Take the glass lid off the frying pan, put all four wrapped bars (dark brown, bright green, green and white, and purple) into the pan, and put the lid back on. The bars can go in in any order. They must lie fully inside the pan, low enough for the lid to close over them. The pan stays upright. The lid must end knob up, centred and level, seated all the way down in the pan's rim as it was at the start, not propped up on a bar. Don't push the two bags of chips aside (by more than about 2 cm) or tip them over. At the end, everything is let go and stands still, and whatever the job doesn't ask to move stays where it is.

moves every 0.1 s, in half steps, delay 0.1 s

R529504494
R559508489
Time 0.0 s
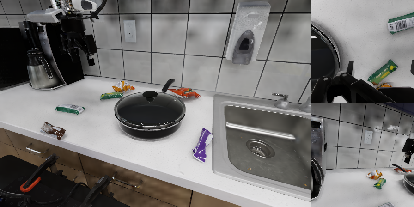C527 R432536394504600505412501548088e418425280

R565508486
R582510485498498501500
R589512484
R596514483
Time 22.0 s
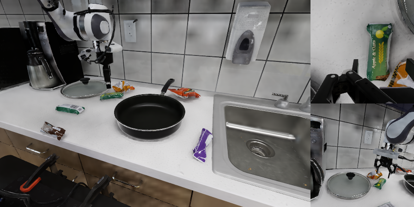C527 R440574434500600500472500596075e427447332

R499556508
R501548510
R501540510
R501534510
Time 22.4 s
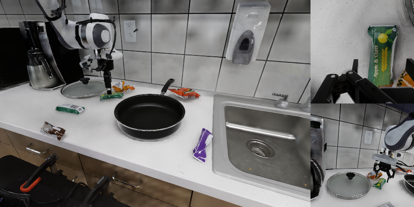C527 R440580433500600500472500596075e428450335

R501530510
R499528511
R499528511
R499528511
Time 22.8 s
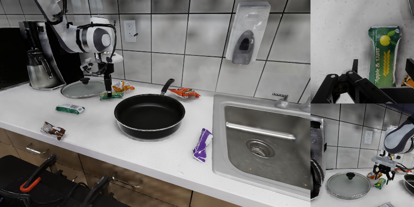C527 R439584433500600500472500596075e428451336

R499522511
R499516511
R500512513
R500510513
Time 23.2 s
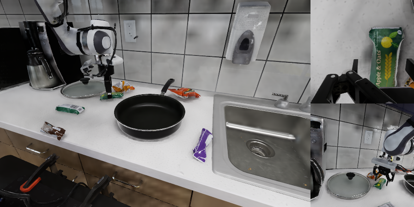C527 R439586433500600500472500596075e428452337

R500508513
R501508510
R501504507
R500502503
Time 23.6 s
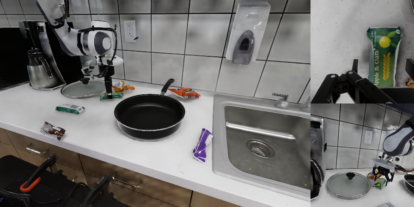C527 R440587435500600500472500596075e428453338

hold
hold
hold
hold
R499498498499500498460
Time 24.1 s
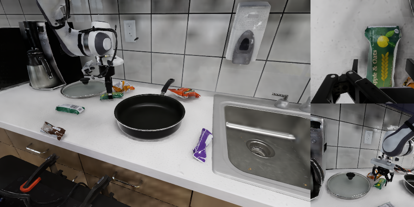C527 R440587435500600500472500596075e428454338

R499498498499500498460
R500498497499500498460
R500498497499500498460
R503498497499500498460
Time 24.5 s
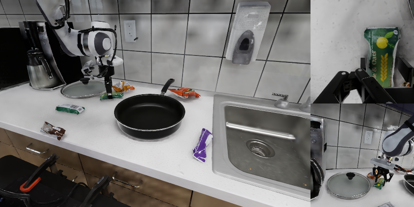C527 R439587435500600500472500596050e428454338

R503498497499500498460
R505498496499500498460
R505498496499500498460
R503498497499500498460
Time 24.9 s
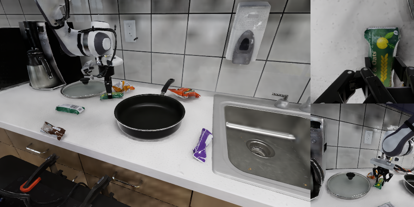C527 R439587435500600500473500596042e428454338

R502498496
R502498496
hold
hold
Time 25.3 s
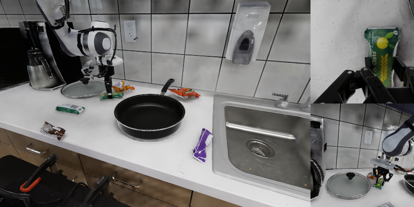C527 R439587435500600500473500596042e427453338

R502460499
R502422499
R503394497500498500490
R505380493502496499490
R520396477503488500490
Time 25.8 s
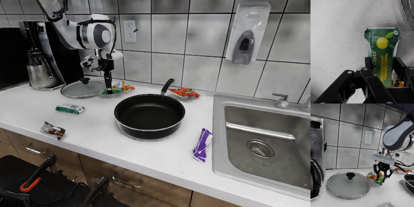C527 R440578435500600499473501596042e427450335

R535418461502478499490
R554452440500472500490
R568476425500468500490
R574488417501466502490
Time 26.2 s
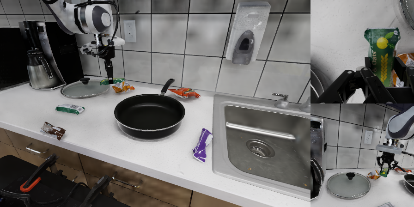C527 R446565431501600499464501593042e428443328

R553494436501472502490
R550494438503472500490
R550494438506470500490
R559496433507466499490
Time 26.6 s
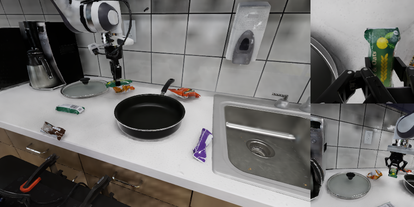C527 R454565423500600497455503589042e431440323

R552496444507472499490
R555496442507472499490
R558496439507470499490
R566496435507466499490
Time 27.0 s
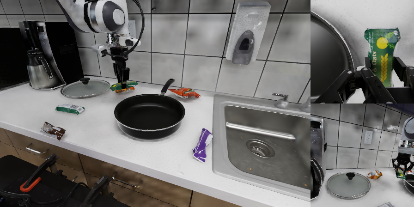C527 R463565413499600496443503582042e433437318

R555496444509472498490
R557496443509470498490
R558498442509468498490
R566498435507466499490
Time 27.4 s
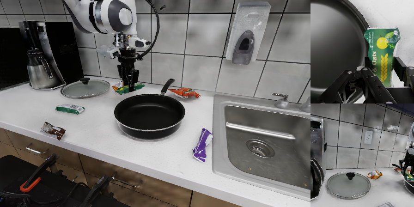C527 R471565406499600496434502575042e435436314

R553498449507472499490
R552508450509472498490
R552520450509470498490
R541544456509470498490
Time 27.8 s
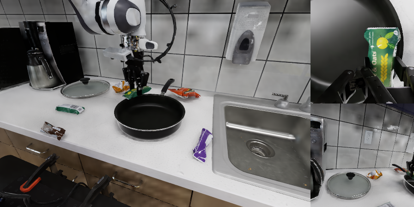C527 R480565398499600496425502566042e437434311

R535560464509472498490
R521552482507480499490
R512556495507486499490
R507554505507490499490
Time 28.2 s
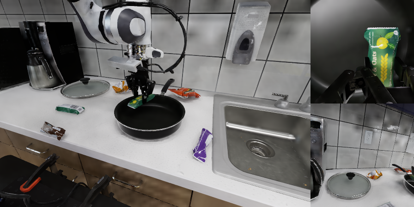C527 R484572392500600497419502558042e439435311

R507552508509494498490
R507548508507494499490
R505542509507494499490
R505534509507494499490
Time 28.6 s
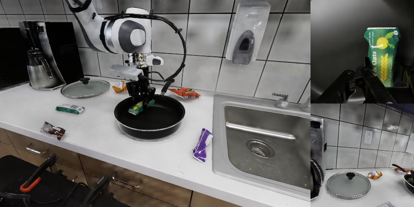C527 R485579391500600496418502557042e440437315

R506530510507496499490
R506528510508496501490
R505526512510496499490
R505526512510496499490
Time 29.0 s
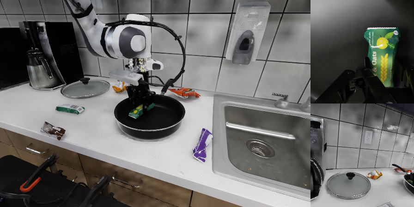C527 R485583391500600496418502557042e442439317

R505522512508496501490
R504516510508496501490
R504510510508496501490
R505506512508496501490
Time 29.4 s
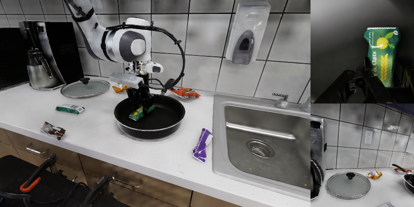C527 R485585391500600496418502557042e442440318

R504506510508496501490
R504506510508496501490
R502506509506496500490
R498506504
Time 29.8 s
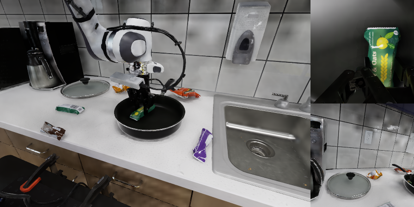C527 R486585392500600499417501556042e443440318

R497504503
R497500500
hold
hold
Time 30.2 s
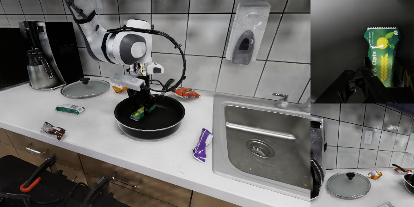C527 R485586392500600500417500555042e443440319

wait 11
R499498498500502500519
R499498498500502500519
R499500498500502500519
R500500500500502500512
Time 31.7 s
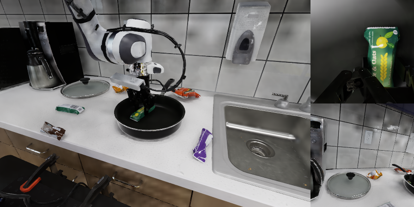C527 R485585392500600500417500555052e443440318

hold
hold
hold
hold
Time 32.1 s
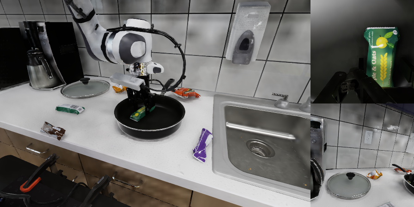C527 R485585392500600500417500556060e443440318

hold
hold
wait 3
R500462500
R500424500
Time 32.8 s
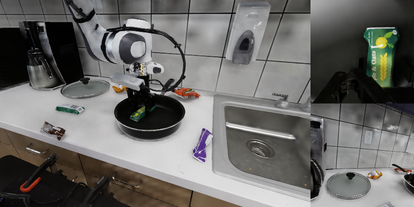C527 R485585392500600500417500556060e442439317

R493400495500490500500
R485388489498480501500
R462404477498464501500
R440424465497452500500
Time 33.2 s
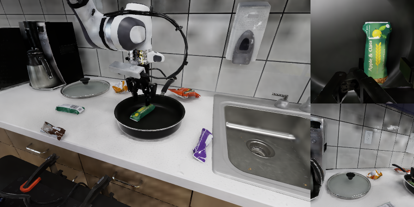C527 R485571393500600501414500551060e439435310

R421450455497444500500
R410468448497440500500
R434480457496454498500
R432488455496454498500
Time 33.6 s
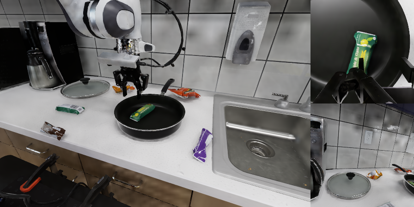C527 R475566389499600501405499532060e434431303

R428490457497448497500
R446494465499458498500
R439494466500456497500
R433494465500450497500
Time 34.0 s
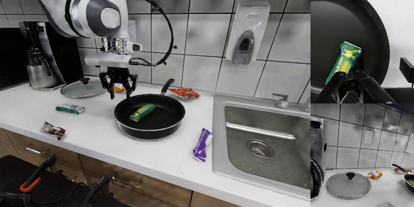C527 R464566383499600499401499510060e429428297

R447494475503460497500
R440496473503456497500
R433496471503450497500
R446496478503460497500
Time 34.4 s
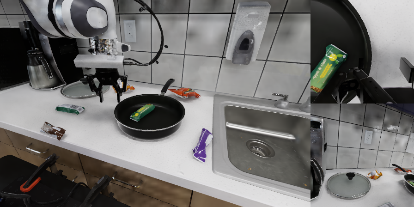C527 R456566379499600498400499492060e426427293

R437496476504456499500
R431496472504452499500
R445494479504460499500
R437494476506458500500
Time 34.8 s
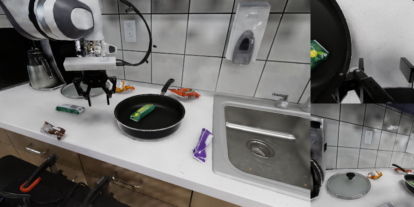C527 R446567374500600497405499470060e423426288

R430494474506452500500
R445494482506462500500
R436494478506458500500
R428496475506452500500
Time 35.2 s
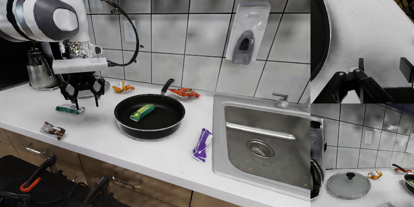C527 R437567369499600498412498453060e420426283

R443494480506460500500
R436494478506456500500
R431494475506452500500
R443494483506462500500
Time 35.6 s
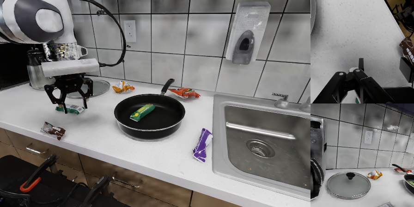C527 R429568366499600497422498438060e418425280

R439494481507460499500
R442494482506460500500
R442494482506460500500
R447494485506466500500
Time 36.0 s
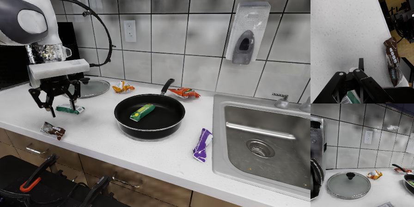C527 R419569361500600498436498423060e417425275

R454494490506470500500
R461494492506476500500
R466494495506480500500
R472494498506482500500
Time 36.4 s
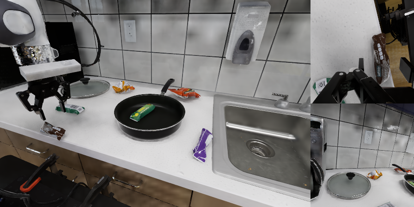C527 R414569358500600498444498417060e417426272

R473494499506484500500
R474492501504484502500
R474492501504484502500
R476492503504486502500
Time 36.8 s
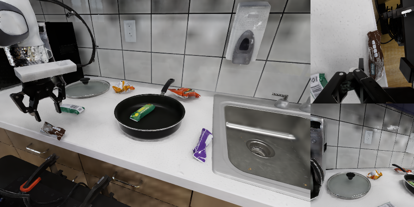C527 R412569357500600498448498414060e416426271

R481492503504488502500
R485492505504492502500
R490492506504492502500
R490492506504494502500
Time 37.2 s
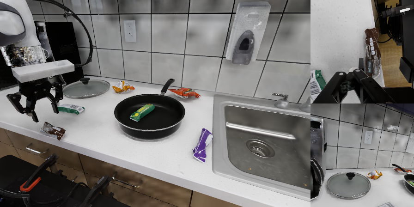C527 R410569356500600498451498413060e416426270

R490492506504494502500
R491492508504494502500
R492494507504494499500
R494496505
R497498503
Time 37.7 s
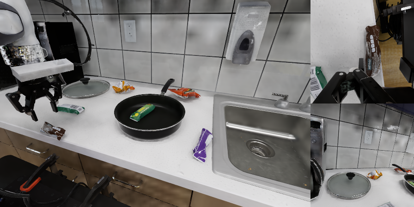C527 R409568357500600499452499412060e416426270

hold
hold
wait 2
R498530507500496500506
R498552513500492500506
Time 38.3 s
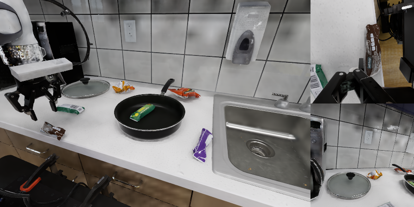C527 R409568357500600501453501412060e416426270

R496558511498492501500
R497566508496494501500
R497564508494496500500
R498560507
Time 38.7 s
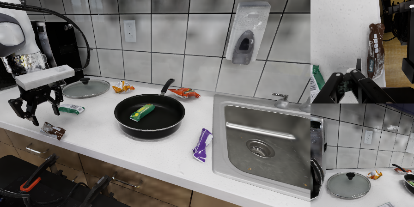C527 R408574358500600502456502410066e416426277

R499554508
R501546510
R502538511
R503534513
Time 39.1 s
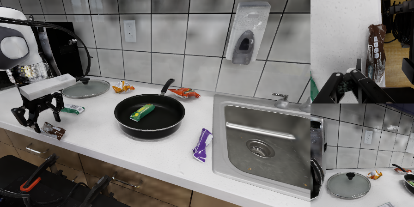C527 R408581358499600501458501409066e417426286

R503530513
R503530513
R502530514
R502524514
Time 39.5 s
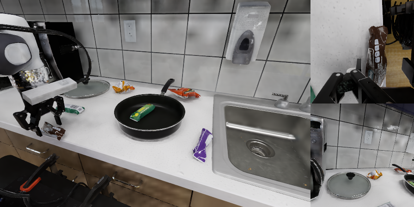C527 R408584357500600501458501409066e417427291

R502518514
R502514514
R502510514
R503510513
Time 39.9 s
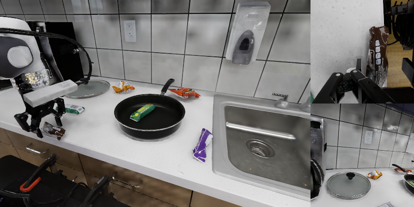C527 R408585358500600501458501409066e417427293

R503510513
R502510511
R501508507
R500506503
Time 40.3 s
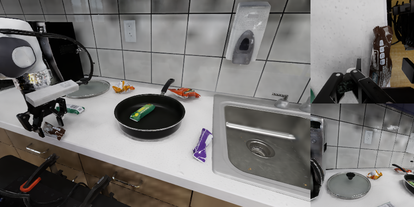C527 R408586359500600500457500410066e417428295

hold
hold
R500496497
R500496497
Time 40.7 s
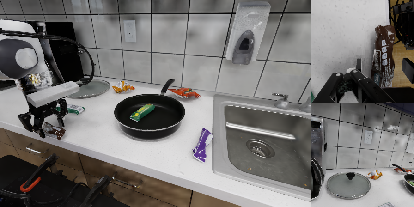C527 R408587359500600500457500410066e418428297

R500496497
R500496497
R502496499
R502496499
R502496499
R502496499
R500496497
R500496497
R502498496
R500500494
R500500494
R500500494
R500500494
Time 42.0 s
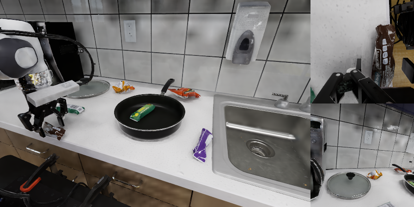C527 R408587360500600500457500410066e417428296

hold
hold
hold
hold
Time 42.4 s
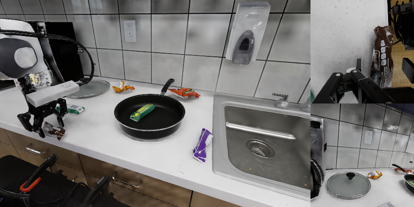C527 R408587359500600500457500410066e417428296

hold
R498500501500500500460
R498500501500500500460
R498500501500500500460
R498500501500500500460
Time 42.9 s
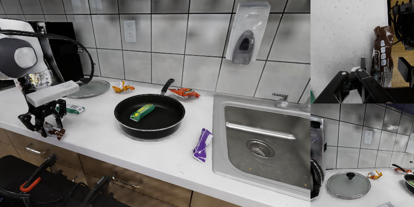C527 R408587359500600500457500410050e417428296

R498500501500500500460
R498500501500500500464
R498500501500500500473
R498500501500500500477
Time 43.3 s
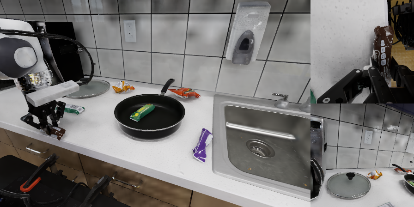C527 R408586359500600500457500410024e417427295

R498500501500500500477
R498500501500500500477
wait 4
R500468500
R501434502
R514408504
R526392509504502502490
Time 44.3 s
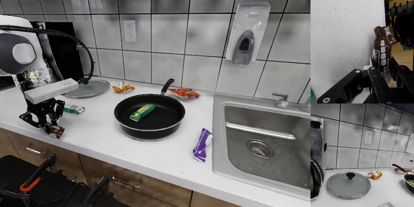C527 R409582359501600498456499410024e417427289

R549404508
R569420506504504505490
R573440505502504506490
R585460506501504504490
